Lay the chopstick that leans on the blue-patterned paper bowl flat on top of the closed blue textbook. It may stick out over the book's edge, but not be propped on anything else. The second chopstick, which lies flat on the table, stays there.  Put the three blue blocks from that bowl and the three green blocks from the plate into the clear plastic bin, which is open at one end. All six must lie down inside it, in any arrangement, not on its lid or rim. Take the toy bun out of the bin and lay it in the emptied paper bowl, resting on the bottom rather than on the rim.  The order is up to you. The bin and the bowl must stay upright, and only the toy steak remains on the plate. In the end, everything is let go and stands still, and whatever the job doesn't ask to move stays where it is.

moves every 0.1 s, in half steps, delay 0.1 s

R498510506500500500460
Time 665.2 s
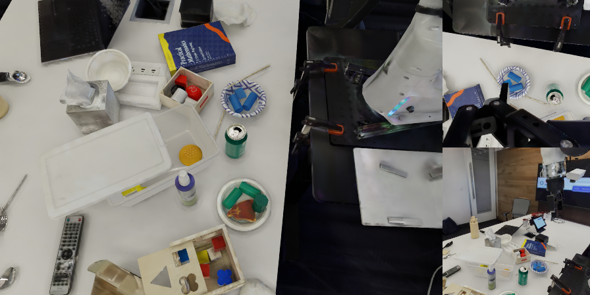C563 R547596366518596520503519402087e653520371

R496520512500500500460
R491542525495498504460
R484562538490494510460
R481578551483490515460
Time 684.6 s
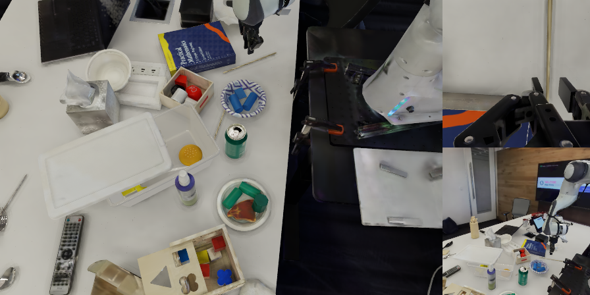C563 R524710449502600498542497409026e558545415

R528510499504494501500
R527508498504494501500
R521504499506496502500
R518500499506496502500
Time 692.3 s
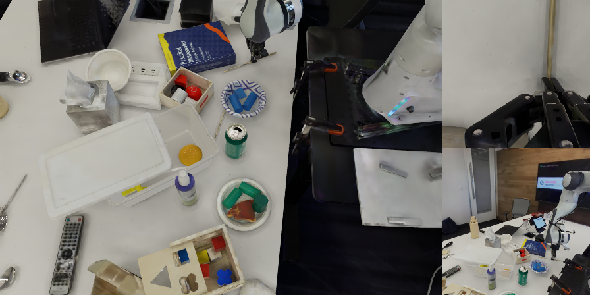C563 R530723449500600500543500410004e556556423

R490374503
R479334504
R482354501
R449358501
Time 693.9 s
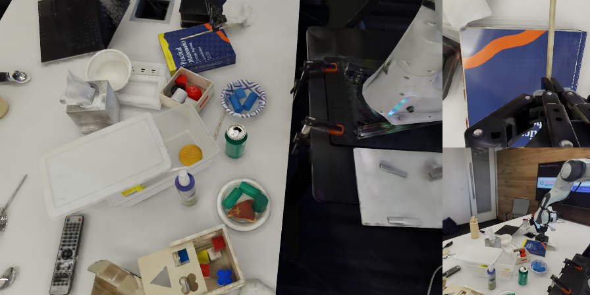C563 R493696457499600500537500407004e554545408

R420538512500508497495
R437536507500506497495
R449530504
R459524501
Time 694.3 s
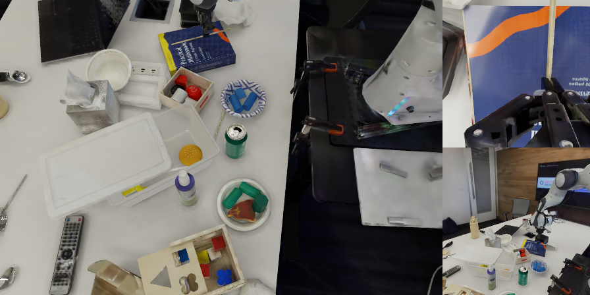C563 R486704460500600500535500406004e548555410

R463518499
R465504496
R468500496
R469498494
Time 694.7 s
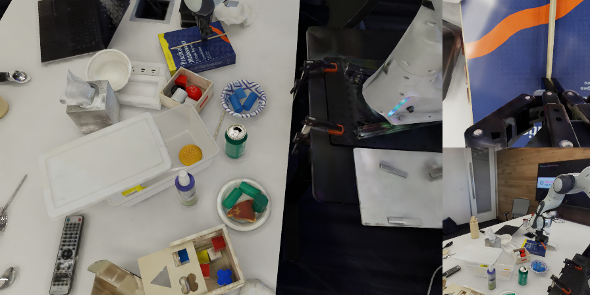C563 R485710460501600501535500406004e546560411

R469498494
R472496494
R472498494
R472500494
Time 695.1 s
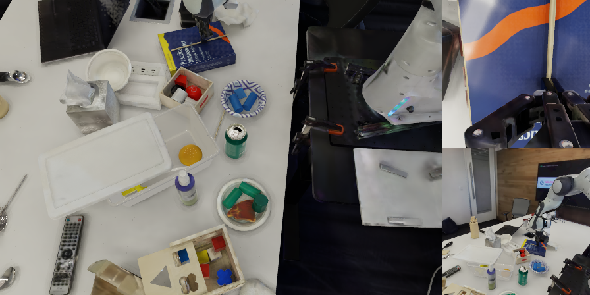C563 R484712461501600501535500406004e545562411

R472496494
R472496494
R472494494
R472494494
R472494494
R473494492
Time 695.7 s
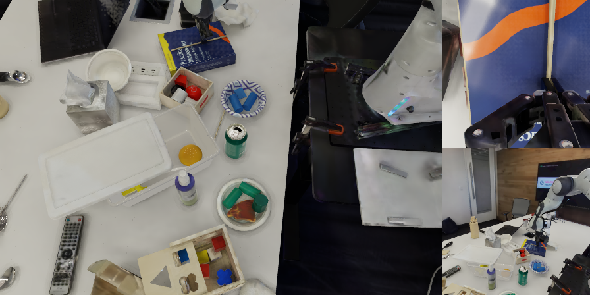C563 R484712461501600501535500406004e545562411

R476494492
R483494492
R491494496
R498494499
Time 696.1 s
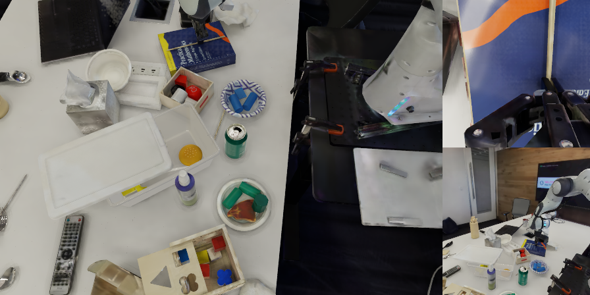C563 R481712460501600500533500406004e545563411

R504494501
R506496502
R506496502
R505496504
R506496502
R504496501
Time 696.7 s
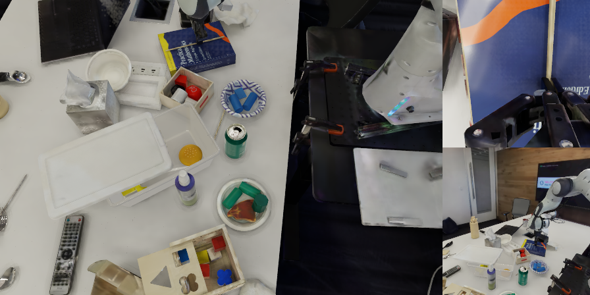C563 R480712460501600500533500406004e544564411

R503496500
R504496498
R502496497
R502496497500500500525
R502496497500500500525
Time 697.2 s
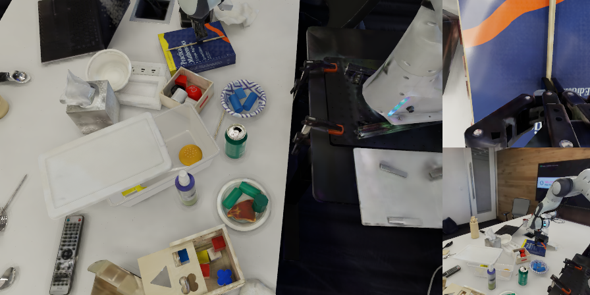C563 R480712460501600500533500406004e544564411

R502494497500500500524
R502494497500500500515
R504482498500500500506
R503470500
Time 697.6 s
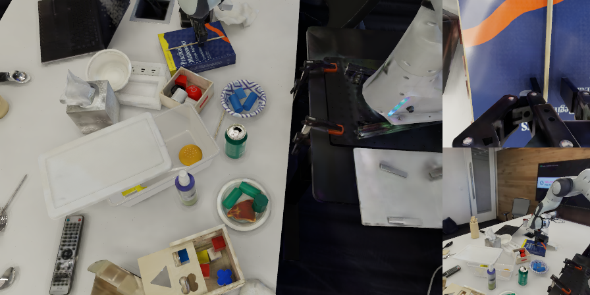C563 R480712460501600500533500406029e545563411

R505446494
R507426490
R520424465
R531430443
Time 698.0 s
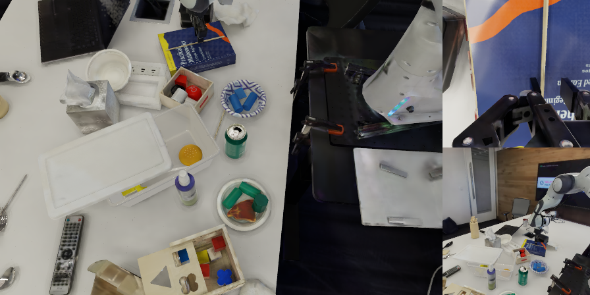C563 R480704459500600500533500406029e547557409

R542440426498498499500
R549456414500498500540
R550466412502498501540
R549474414503500502540
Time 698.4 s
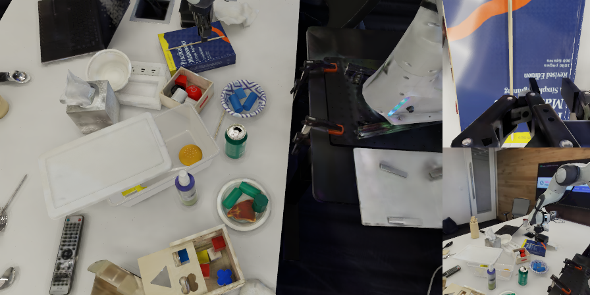C563 R485697449502600499534498406036e550548404

R547484413503500502532
R544490413503500502524
R542494416504498505515
R539500416505498504506
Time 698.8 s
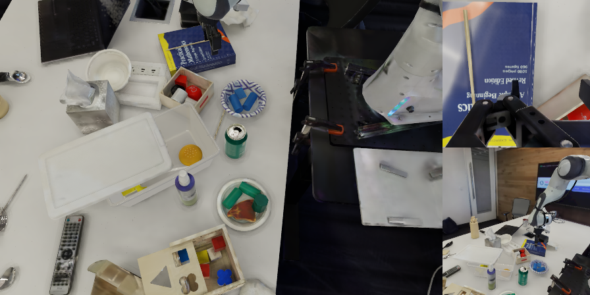C563 R492695436503600499535498406071e552541398

R539506416
R536508417504500501500
R535516418508498493500
R534522420511498486500
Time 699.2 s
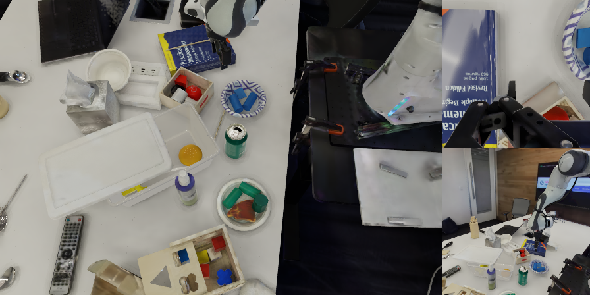C563 R500697422505600499536498407074e553538392

R532526426515498481500
R528530434516498479500
R524536445513500480500
R519538462512500481500
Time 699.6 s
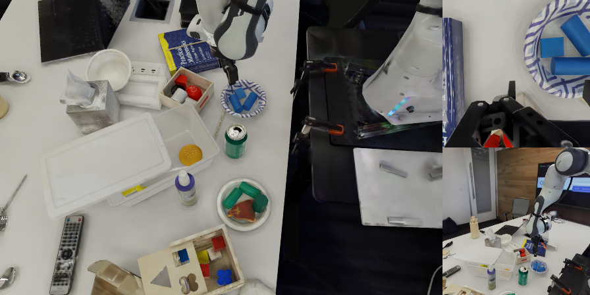C563 R506700409515599505538499407074e551538382

R515540477511500486500
R508536486510500487500
R502532491507500490500
R496530495505500494500
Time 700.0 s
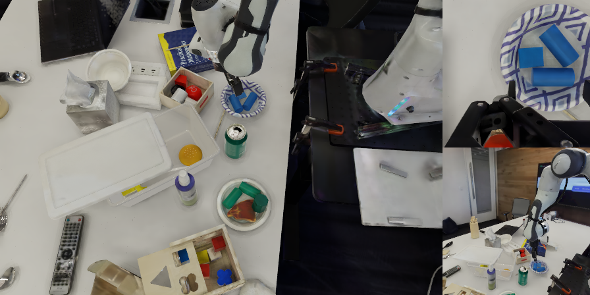C563 R511703403523597509538499407074e549540375

R491528498
R490528500
R491528498504500498500
R491530496
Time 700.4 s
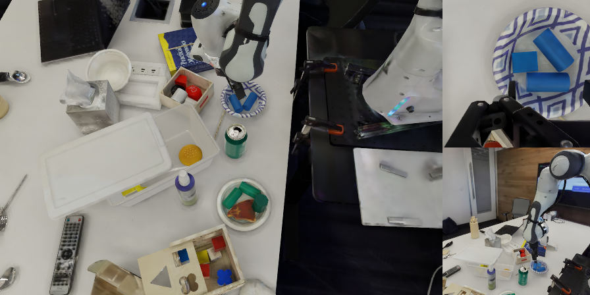C563 R513705402525596510538499407074e548541373

R488528496
R484524498
R482522501
R479520504
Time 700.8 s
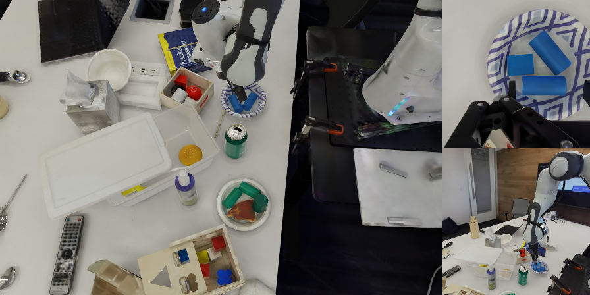C563 R514706400527596510538499407074e547542372

R479518504
R481518505
R484516505
R488514503
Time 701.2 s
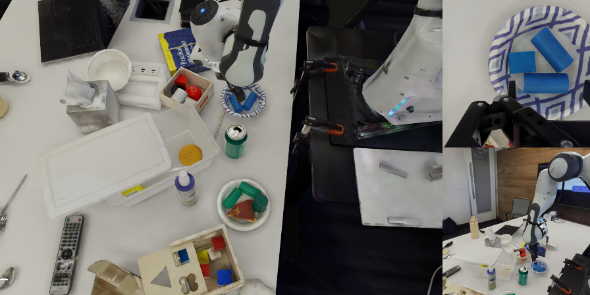C563 R512707401526596511538500407074e546543372

R492510501
R496504499
hold
hold
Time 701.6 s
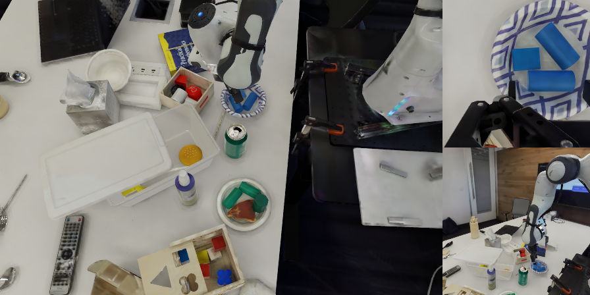C563 R511709401526596511538501407074e545545372

R500496497
R502496497
R502496497
R504496498
R503496500
R503496500
R503496500
R512516494498502499500
R520534487497504498500
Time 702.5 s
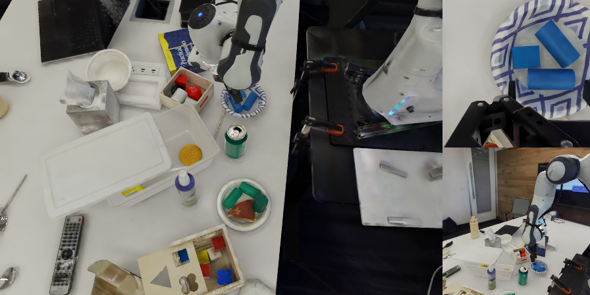C563 R511709401526596511538501407074e545545372

R523548490
R520558497
R513554503
R506546505
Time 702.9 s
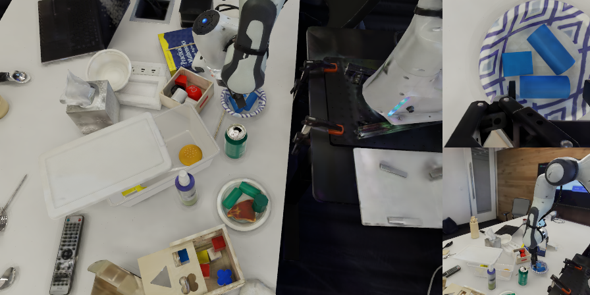C563 R514713399527596510537499407074e543548373

R499536504
R495530504
R493524502
R492520501
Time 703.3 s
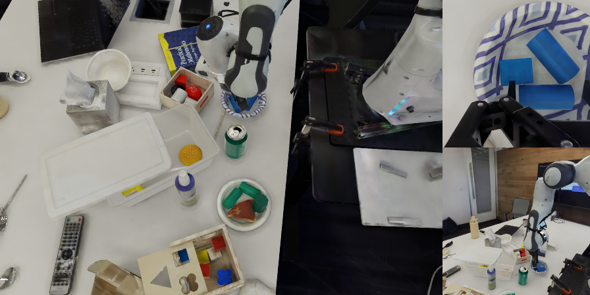C563 R516717400527596510537499407074e542550373

R492516501
R490514503
R490514503499502502460
R493514502499502502460
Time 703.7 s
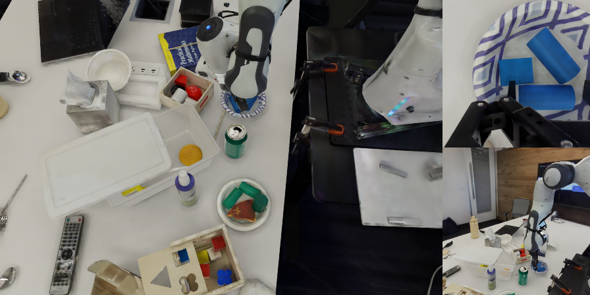C563 R516718400527596510537499407072e541551373

R493514502500502500460
R496510502500502500460
R497510500500500500460
R497510500500500500460
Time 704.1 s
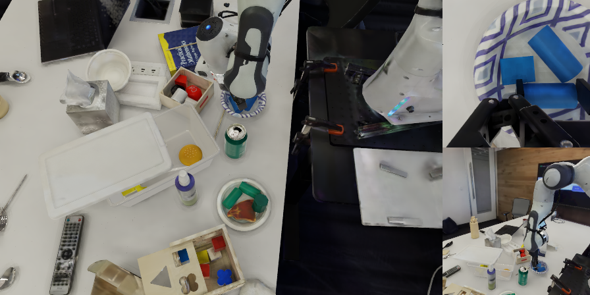C563 R515718400526596510536499407059e541551374

R497510500500500500460
R497510500
R497510500
R497510500
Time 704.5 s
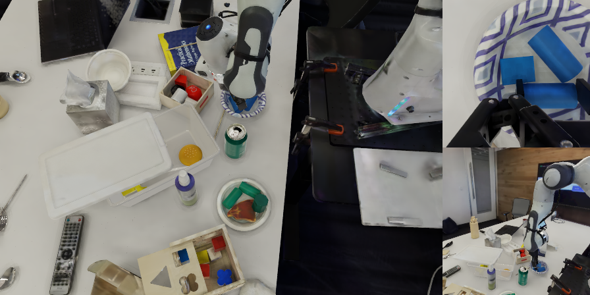C563 R515718400526596510536500407059e541551374

R497510500
R497498500
R497486500
R497458500
R497430500
R479390481497500508490
R468356460493500515490
R457340432487502527490
R479368439489502521490
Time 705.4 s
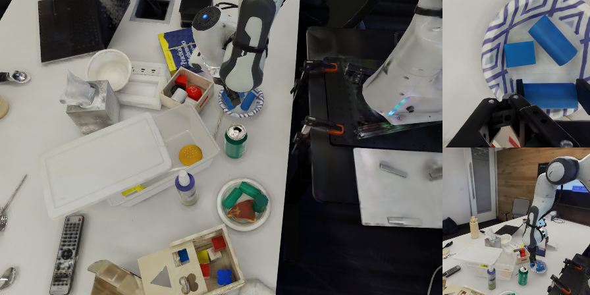C563 R508709398520598509535501406059e545545374

R478374427485504529490
R471390422489506527490
R457396412491506525490
R454416412493506515490
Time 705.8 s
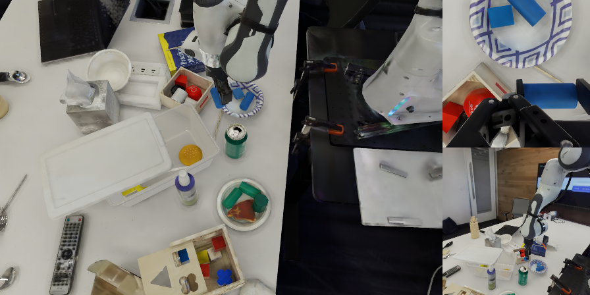C563 R499694387506600502533500405059e555533374

R453434413496506509490
R455454418496506505490
R454478422496506509490
R452498425493506515490
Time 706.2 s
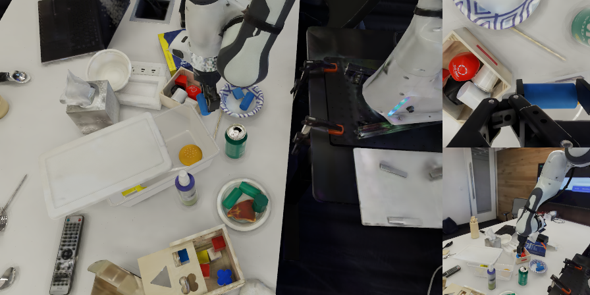C563 R490686375498600500530500405059e558530370

R449514428493506522490
R447534434491506528490
R447548441491506531490
R446556446490506533490
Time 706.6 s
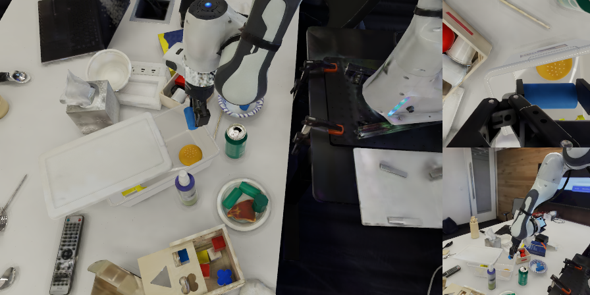C563 R482687363486599496527500404059e555533369

R446568459492504527490
R448576465494500521490
R446580471497500518490
R450582477499498512490
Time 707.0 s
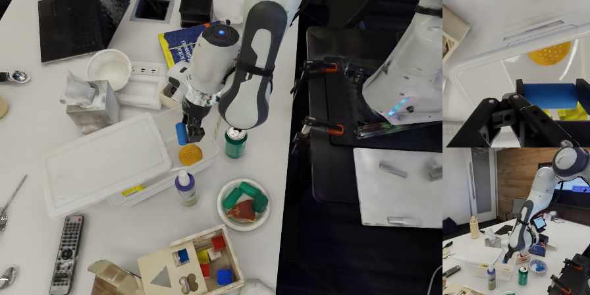C563 R475697357473596492523499403059e546544372

R455578483500496507490
R464560488501494506490
R466548492502494504490
R470538492502492504490
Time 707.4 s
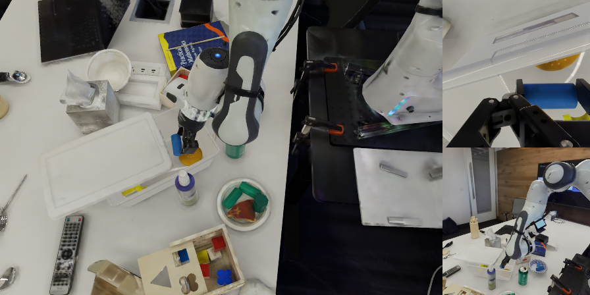C563 R470711354470595492521498402059e539557372

R473530492502492504490
R478524493502492504490
R484514495502492504490
R486510495503492502490
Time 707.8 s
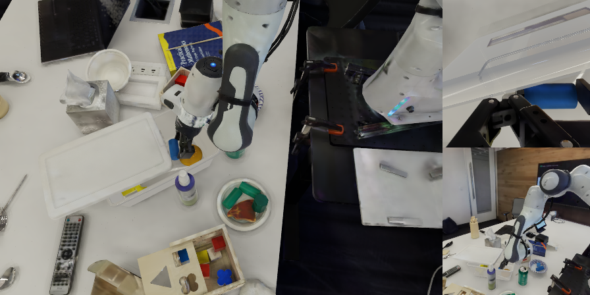C563 R468716354470595491520498402059e536563372

R486508495503490502490
R486508495503490502490
R486508495503490502490
R488510496503492502490
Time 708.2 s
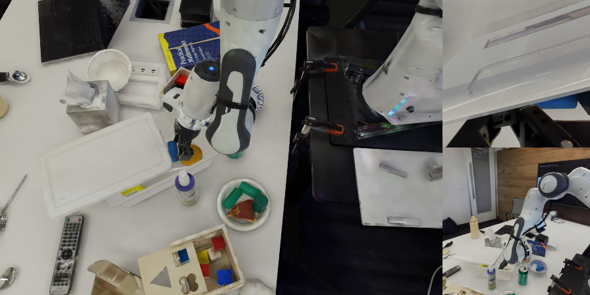C563 R467718354470595491521498402059e535565372

R490504497503492502490
R492500497503490502490
R492496497503490502490
R495496496503490502490
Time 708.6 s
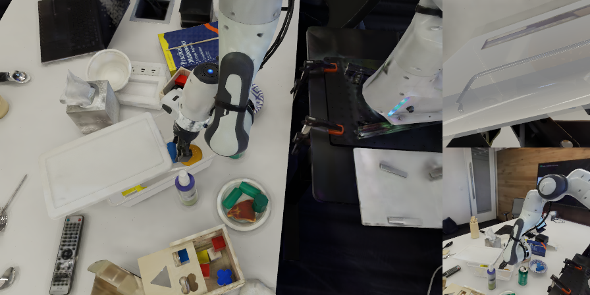C563 R466720353469595491521498402059e535567372

R497496498504492501490
R497496498504492501490
R498496499504492501490
R498494499504494501490
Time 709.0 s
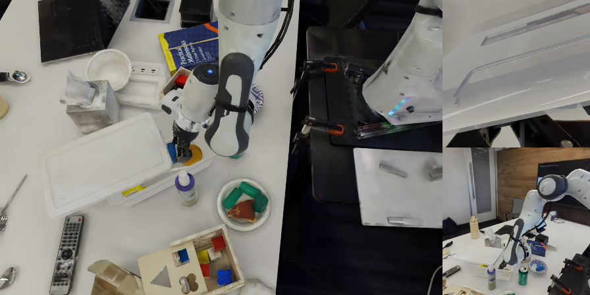C563 R465720353469595491522498403059e535567371

R500496500
R499494502
R499494502
R500494503
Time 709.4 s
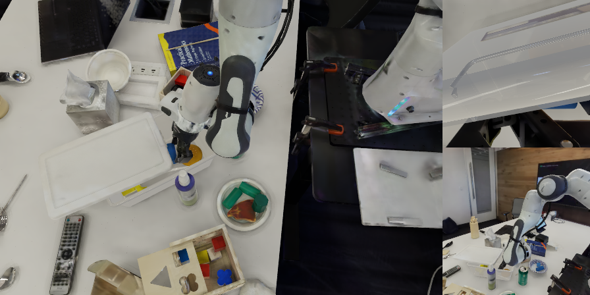C563 R465720353469595492525500403059e535567370

R502494501
R502496501
R503496500
R503496500
R503494500498502499514
R503494500498502499514
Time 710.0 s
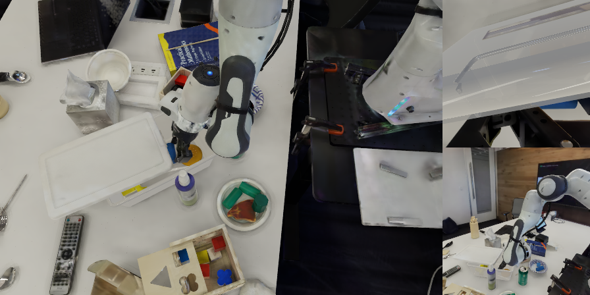C563 R465720353468595492525500403059e535567370

R504496501498502499514
R506496499498502499509
R512488501
R516476502
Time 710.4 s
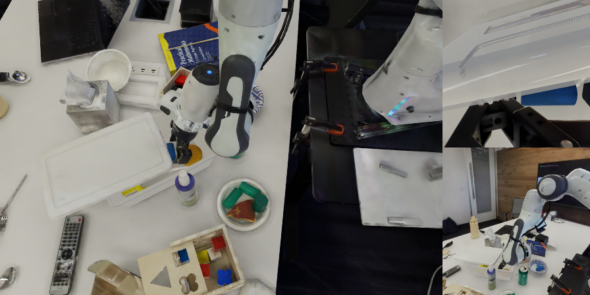C563 R464719353468594492525500403073e535566370

R522452504
R528430506
R541394512498502496500
R555364514499502494500
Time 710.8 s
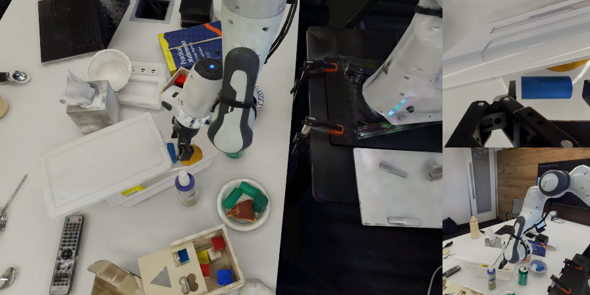C563 R466713354468594493525501403073e537560370

R573358533501508478465
R588358550505514464465
R587386564507520458468
R580408564508522460477
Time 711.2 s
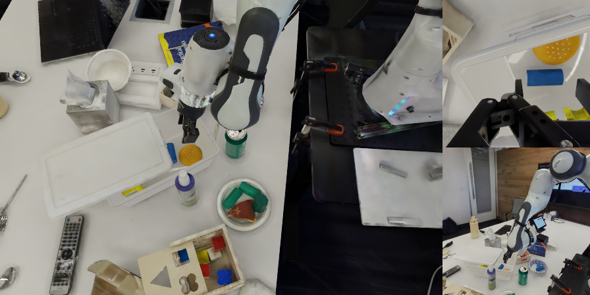C563 R474696360478597495521500402056e547543369

R574442562505526464487
R570472566503530467500
R562492573503534477500
R557504577501536486500
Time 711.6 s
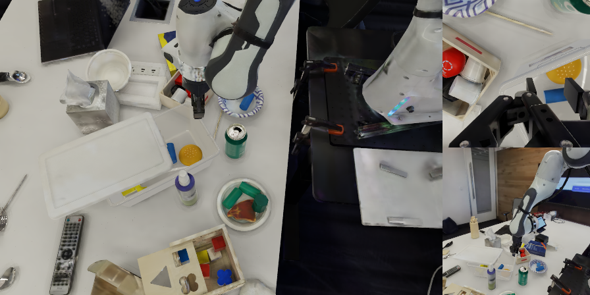C563 R485686370496600499507499400038e557531366

R558512575500542493500
R558516569500546497500
R554520564500550500500
R547522564500552503500
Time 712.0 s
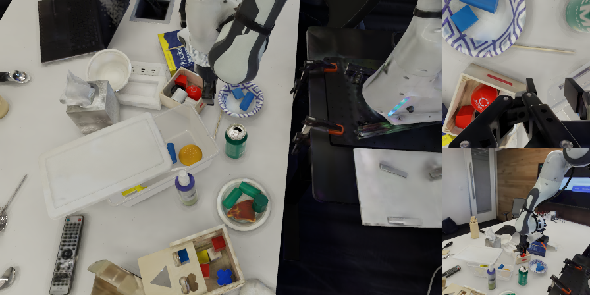C563 R494688382502600499486500401038e558530368

R542528557502554504500
R539530555502556504500
R533536548502556504500
R530542546504554505500
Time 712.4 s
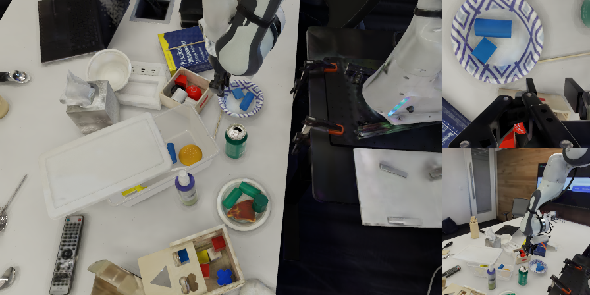C563 R502691391502600499459500409038e558530372

R527548543506554509500
R526554542509554512500
R526556542513554513500
R526558542515554514500
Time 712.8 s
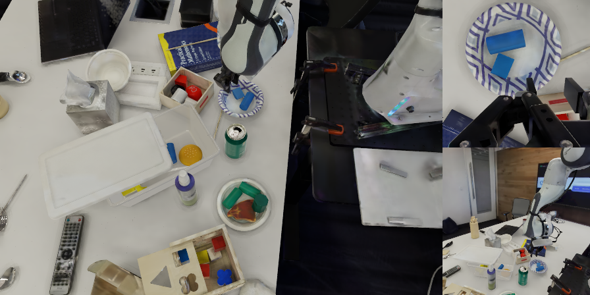C563 R508695397499600500436499424038e555532375

R522558540516552512500
R520556536514546511500
R517550531514538508500
R511546526511528506500
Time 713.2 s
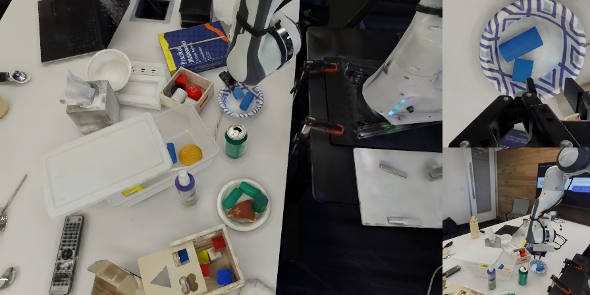C563 R512701403494600508419500442038e551537380

R505542519508520506500
R499538514506516505500
R495534514505512504500
R495534514505512504500
